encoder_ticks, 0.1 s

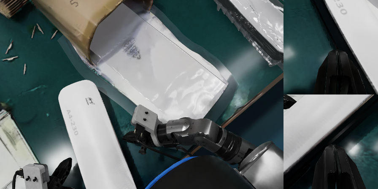R joints -3 -16 17 -30 32 50 11, 223 -9 48, 52 69 -51, 58 -72 -39, 0. L joints -8 51 1 -5 -42 37 -42, 266 147 51, 47 -73 -49, -64 -67 38, 0. Camera 112 25 710, 26 -20 -94, -61 -79 0
2010,1865,2243,1704,2413,2616,2173,0,1954,2626,2055,1988,1568,2474,1570,0

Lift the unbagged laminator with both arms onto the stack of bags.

2001,1889,2296,1805,2353,2523,2184,0,1959,2583,2010,2022,1616,2419,1576,0
